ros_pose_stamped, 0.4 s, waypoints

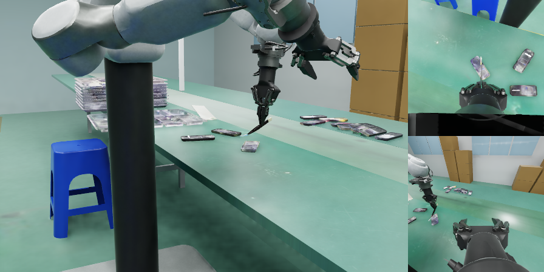R 297 -463 240, 77 29 -57, 37 -93 2, 89. L 391 -52 70, -15 -6 -99, -34 94 0, 6. Camera -288 -1091 300, 41 89 -22, 91 -42 0
right_pose: {position: {x: 0.2973, y: -0.4628, z: 0.2399}, orientation: {x: -0.870, y: -0.172, z: -0.455, w: 0.076}}
right_gripper: {position: 0.0894}
left_pose: {position: {x: 0.3913, y: -0.0521, z: 0.0702}, orientation: {x: 0.173, y: -0.982, z: 0.016, w: 0.080}}
left_gripper: {position: 0.0058}

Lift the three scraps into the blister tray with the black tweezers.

left_pose: {position: {x: 0.3640, y: 0.0548, z: 0.0498}, orientation: {x: 0.304, y: -0.939, z: 0.037, w: 0.154}}
left_gripper: {position: 0.0000}
